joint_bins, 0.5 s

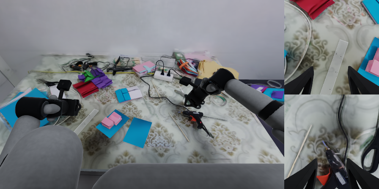R joints -23 42 -30 -105 8 61 -41, 541 -181 99, 24 29 -93, 76 -65 -1, 43. L joints 22 41 31 -133 36 68 -12, 473 370 142, 65 -5 -76, -8 -100 0, 50. Torso joints 667. Base. Camera 63 60 643, 70 0 -72, 0 -100 1

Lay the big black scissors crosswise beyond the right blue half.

128 128 128 128 128 128 128 126 128 128 128 128 128 128 128 147 128 147 122 128
